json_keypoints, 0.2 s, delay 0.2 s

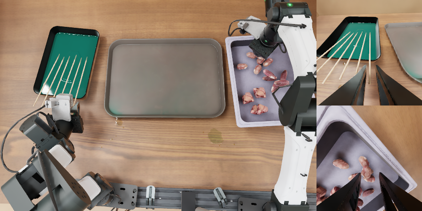R 516 -209 61, 15 -4 -99, 79 -59 15, 40. L 260 388 55, 85 3 -53, 4 -100 0, 21. Camera 32 53 880, 29 7 -95, 11 -99 -4
{"right": {"points": [497.9, -203.6, 179.5, 492.6, -191.2, 56.6, 539.7, -226.6, 65.4]}, "left": {"points": [158.5, 384.9, 118.6, 260.7, 368.1, 54.7, 259.1, 408.9, 54.5]}}

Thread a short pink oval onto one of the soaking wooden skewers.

{"right": {"points": [499.1, -200.5, 159.9, 489.4, -189.2, 37.3, 536.5, -223.7, 44.5]}, "left": {"points": [158.4, 385.0, 118.5, 260.8, 368.6, 54.8, 259.2, 408.6, 54.5]}}
